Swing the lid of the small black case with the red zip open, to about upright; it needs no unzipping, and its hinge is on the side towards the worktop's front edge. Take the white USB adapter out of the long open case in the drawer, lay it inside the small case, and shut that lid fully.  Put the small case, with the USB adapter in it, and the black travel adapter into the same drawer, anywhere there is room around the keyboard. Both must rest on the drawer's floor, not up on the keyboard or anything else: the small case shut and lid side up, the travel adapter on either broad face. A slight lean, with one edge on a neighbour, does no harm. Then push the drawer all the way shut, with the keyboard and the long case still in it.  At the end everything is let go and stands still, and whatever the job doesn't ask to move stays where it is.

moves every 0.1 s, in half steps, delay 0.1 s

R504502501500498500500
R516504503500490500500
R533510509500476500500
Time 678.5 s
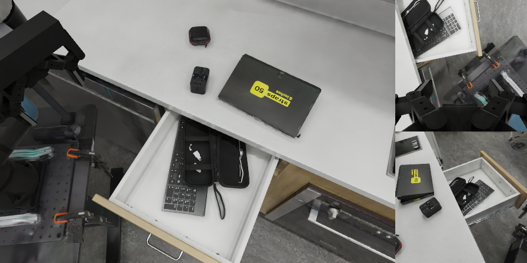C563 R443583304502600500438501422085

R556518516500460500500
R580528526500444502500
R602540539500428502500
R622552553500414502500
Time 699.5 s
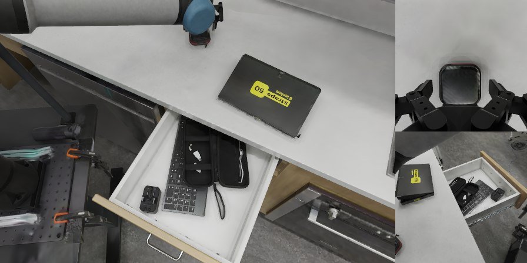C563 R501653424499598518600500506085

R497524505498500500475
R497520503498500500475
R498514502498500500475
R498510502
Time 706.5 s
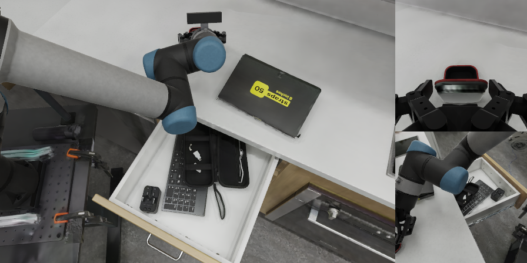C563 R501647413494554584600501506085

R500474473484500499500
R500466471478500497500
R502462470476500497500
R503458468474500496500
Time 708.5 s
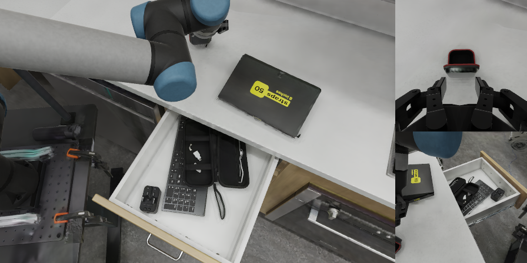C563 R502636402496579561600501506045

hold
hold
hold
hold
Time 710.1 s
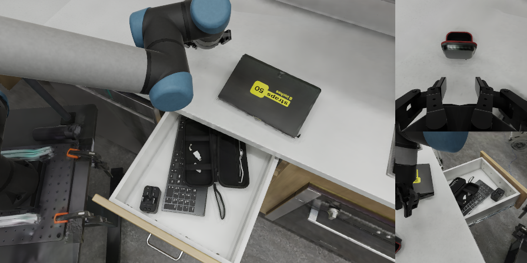C563 R504640388499585553599495510045

R493566222440472485500
R489544297457478491500
R473544267450474495500
R459542254449470499500
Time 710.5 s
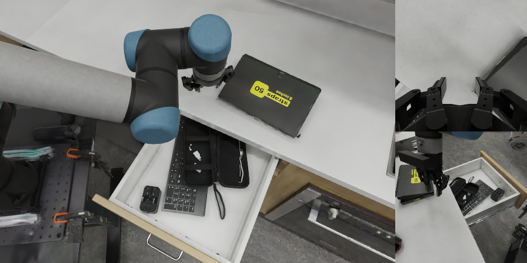C563 R505648357501595532597491521045

R461530301459476501500
R456526308460476504500
R460518352468480505500
R470510395479486504500
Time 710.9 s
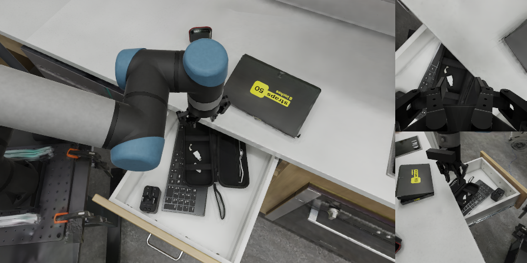C563 R501653331499599515594496533045

R480506434485492503500
R487502464492496500500
R492500482
R495498493
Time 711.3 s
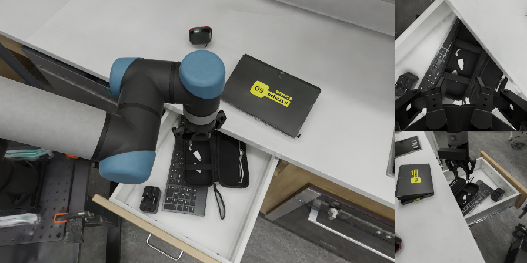C563 R498654322497600507593500537045

R497498495
R498498498
hold
hold
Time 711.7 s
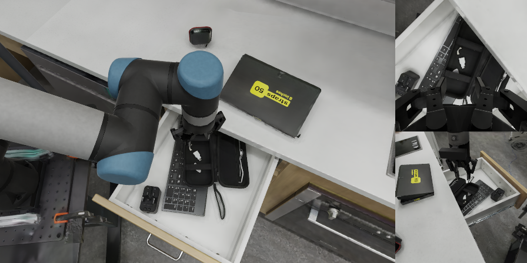C563 R498654321497600506593500537045

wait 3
R503534505503498503500
R506610511507492504500
R502682519511486506500
R497702522511484506500
R494664517509486504500
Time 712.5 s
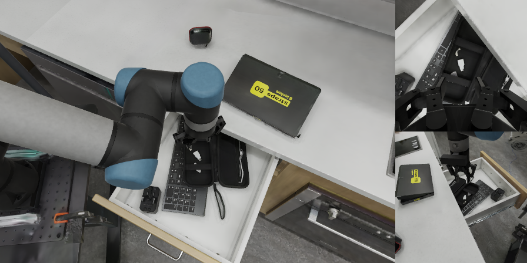C563 R498664322497600508592500540045

R491612512505492503500
R492566507503494503500
R495536505
R495520503
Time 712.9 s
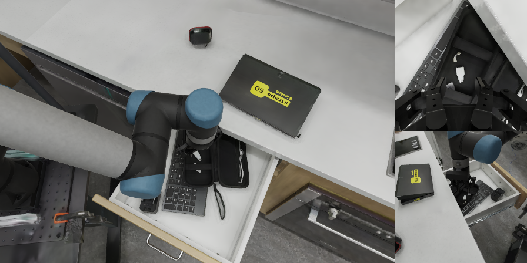C563 R498679323495599511590500544045

R498514502
R498508502
R498506502
hold
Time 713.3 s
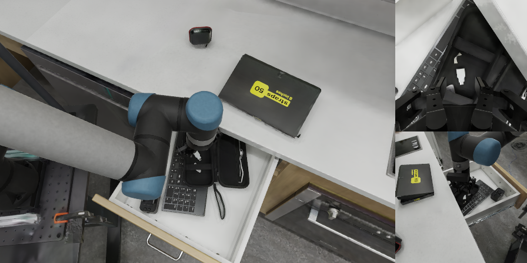C563 R497681323494599511589500545045

hold
hold
hold
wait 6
R500508500500500500485
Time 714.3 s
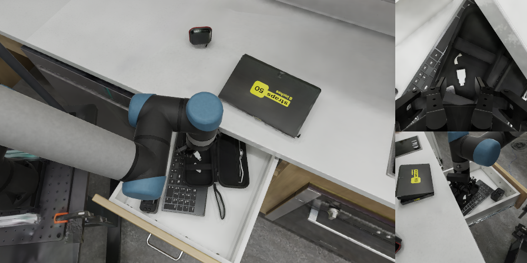C563 R497681323494599511589500545045

R500520502500498500485
R500532502500498500483
R499542504
R499548506500498500490
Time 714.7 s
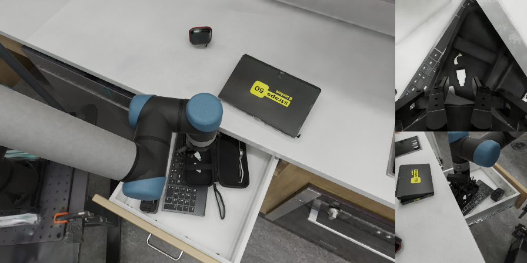C563 R497683323494599511589500545034

R497552505
R497546505
R497540505
R497532505
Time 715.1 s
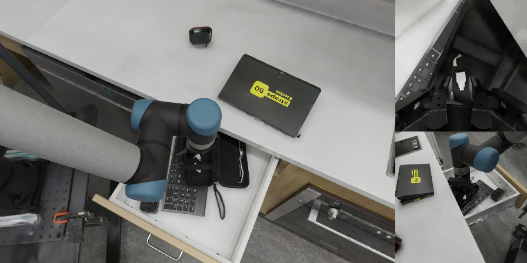C563 R497688324494599511589500545028

R497524505
R499518504
R499512504
R499510504
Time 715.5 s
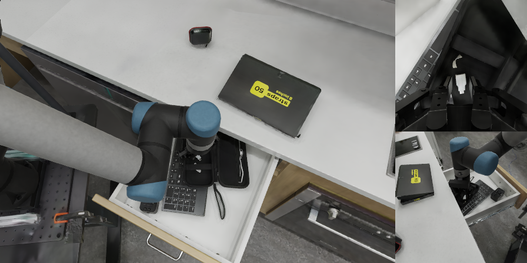C563 R497690324494599511589500545028

R499508504
R500506502500500500475
R500506502500500500475
R500504502500500500475
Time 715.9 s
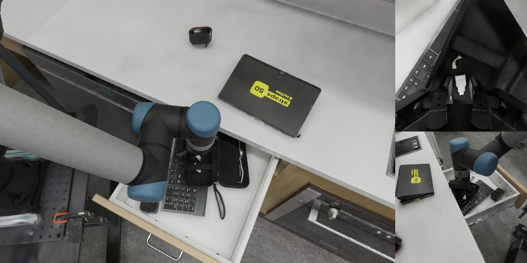C563 R497691324494599511589500545028

hold
R498502500500500500483
R498500500500500500487
R498488500500500500487
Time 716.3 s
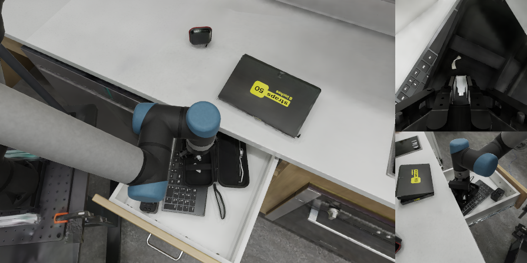C563 R497692325494599511589500545016

R498476498500500500487
R498464498
R499454496
R501448496
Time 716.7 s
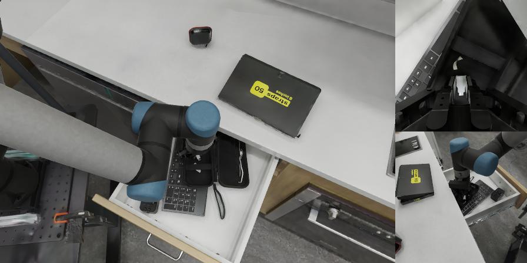C563 R496690325494599511589501545016

R503444495
R504442493
R506442493
R504440491
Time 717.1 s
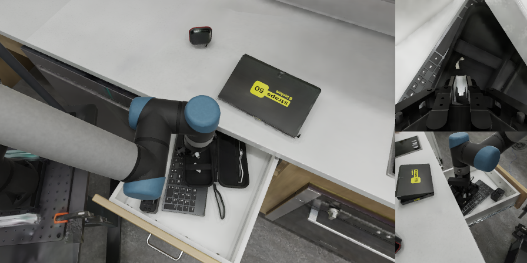C563 R496685325493599511589501545016

R504440491
R505440489
R505440489
R505440489
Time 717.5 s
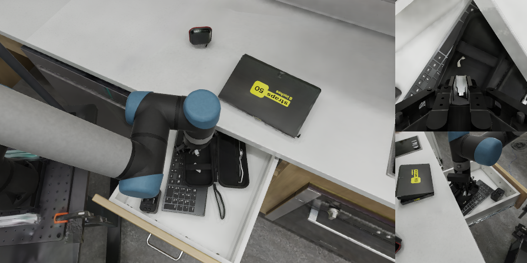C563 R495680324493599511589501545016

R505440489
R505440489
R505440489
R505440489
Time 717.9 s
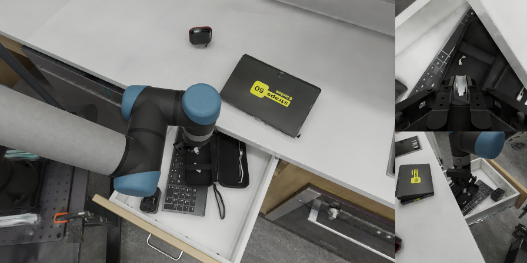C563 R495674324493599511589501545016

R505440489
R505440489
R504438491
R504438491
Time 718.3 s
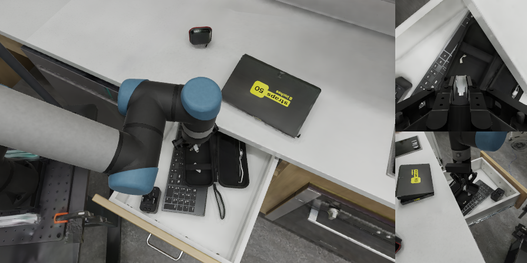C563 R495668323493599511589501545016

R502438490
R503440488
R503440488
R503440488
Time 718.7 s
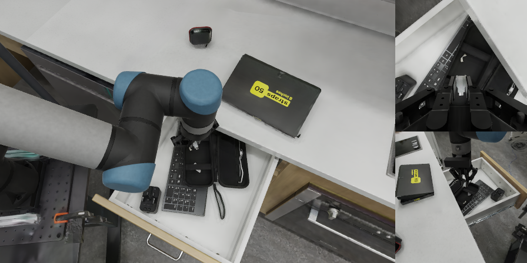C563 R495662322493599511589501545016

R503440488
R504450491
R504462491
R504474493
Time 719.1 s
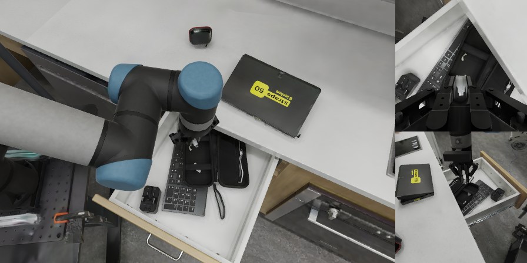C563 R495657322493599511589501545016

R504480493
R506484493
R506486493
R505488495
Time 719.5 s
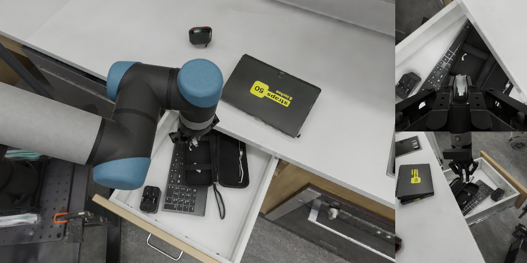C563 R495655322493599511589501545016

R503492495
R502496498
R500498498
hold
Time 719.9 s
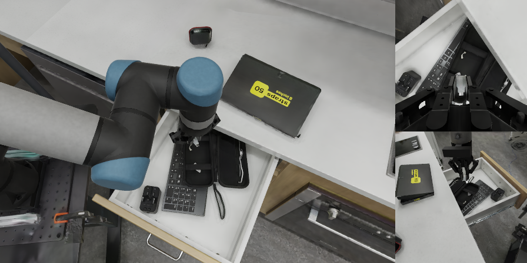C563 R495654321494599511589500545016

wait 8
R504500509
R514494530500504500490
R532482562500508500490
R551470605498514500490
R565458651498520500490
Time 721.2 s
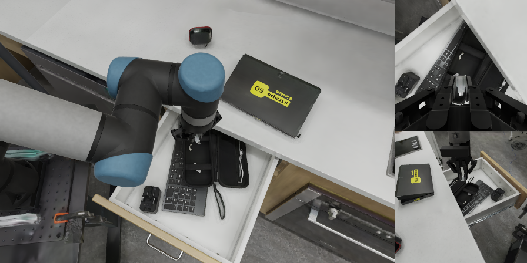C563 R497653324495599511590500544016

R574446698498524500490
R573438739500528500490
R553450698500522500490
R544446722500524500490
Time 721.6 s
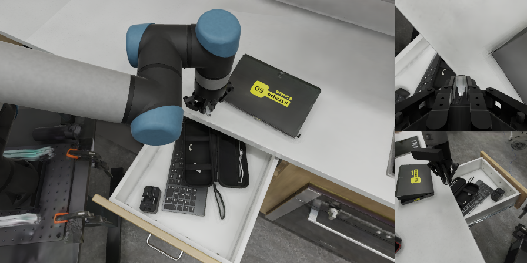C563 R505646344496599511594500535016

R528444748502526500490
R518456700502520500490
R503450730502522500490
R487448747502524500490
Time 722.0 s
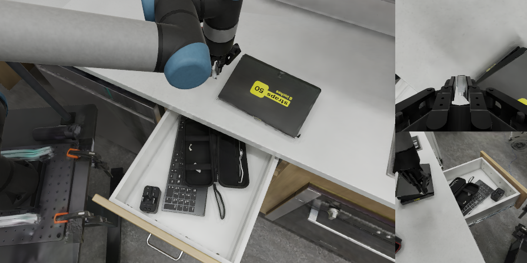C563 R510640370497599511597500526016

R485460699502520500490
R472458715504520501490
R458460714504520501490
R449460714503520503490
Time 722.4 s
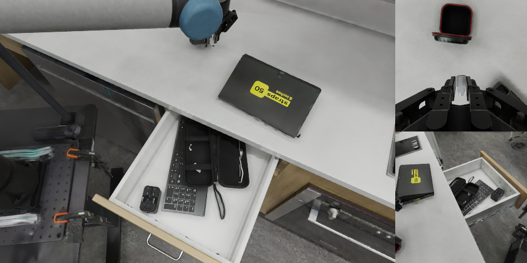C563 R508634396499599512599499517016

R445464695503518503490
R452474653503514503490
R465484603502510502490
R478492563
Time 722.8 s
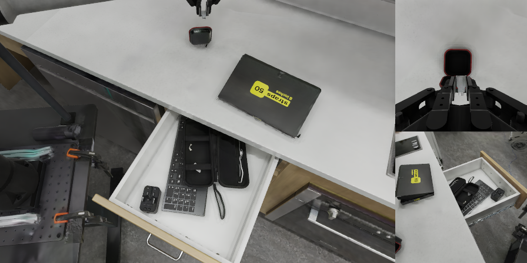C563 R503629419499599514600500510016

R488498534
R494502519
R496504509
R496504507
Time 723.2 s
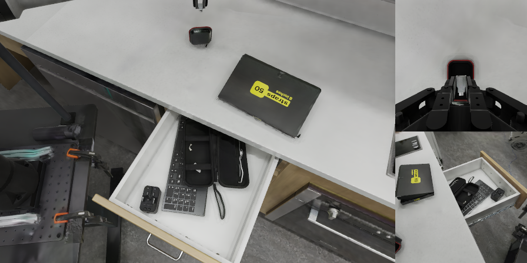C563 R501628424499599514600500508016

R499504504
R499502504
hold
hold
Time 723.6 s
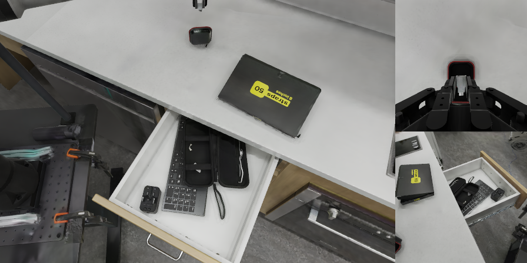C563 R501629425498599514600501508016

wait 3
R500510492
R501520488
R502528482
R503534478500498498490
R503536476
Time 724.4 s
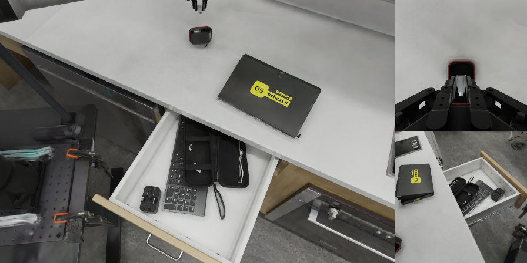C563 R500631424498599514600501508016

R503536476
R503536478
R502536480
R503536486
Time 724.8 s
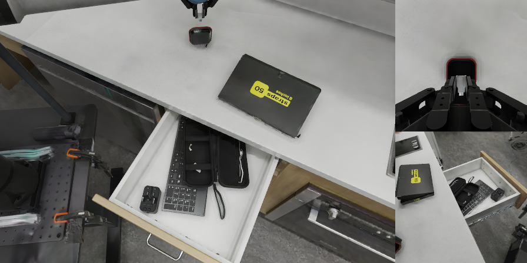C563 R501637422498599514600501509016

R502536490
R501538496
R502542498
R502546500
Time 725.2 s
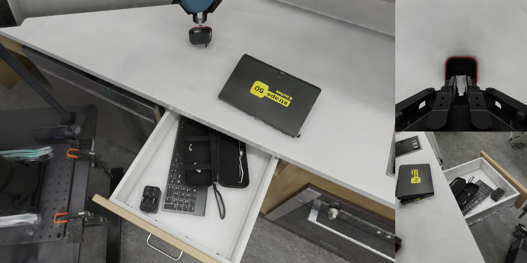C563 R501641421499599514600500509016

R502548500
R500548502
R499550504
R499550504
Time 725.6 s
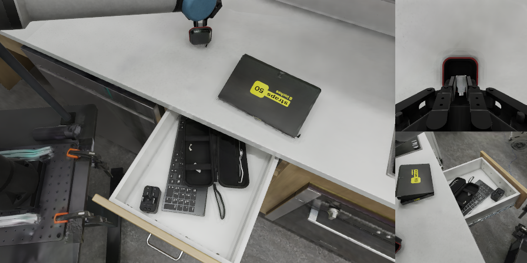C563 R501646422499599514600500509016

R497550505
R497550505
R497550505
R497544503
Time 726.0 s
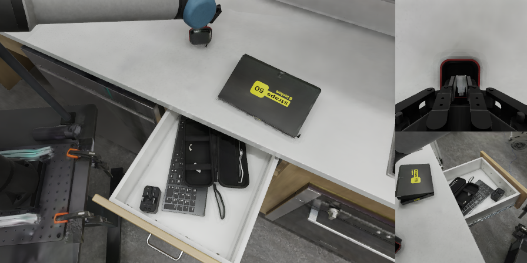C563 R501651422499599514600500509016

R497538503
R498530502
R498524500
R498516500
